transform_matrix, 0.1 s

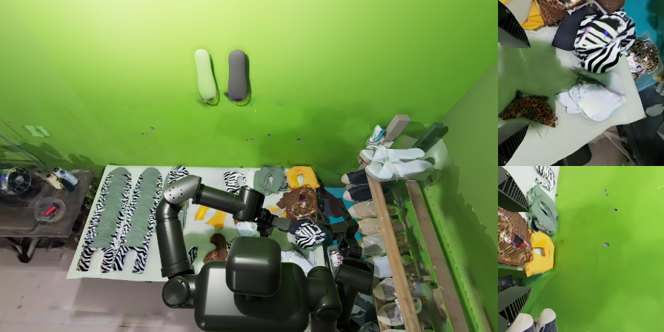R 370 -328 233, 93 26 -26, 27 -96 -1, 94. L 270 -105 109, -15 -37 -92, -93 38 0, 94. Camera -91 15 1328, 52 1 -85, 3 -100 1
right matrix: 0.256 0.269 0.928 0.370 0.058 -0.963 0.264 -0.328 0.965 -0.014 -0.262 0.233; gripper: 0.094
left matrix: -0.346 -0.926 -0.154 0.270 -0.847 0.379 -0.373 -0.105 0.403 0.001 -0.915 0.109; gripper: 0.094

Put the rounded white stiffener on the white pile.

left matrix: -0.347 -0.925 -0.153 0.273 -0.846 0.379 -0.375 -0.101 0.405 -0.001 -0.914 0.115
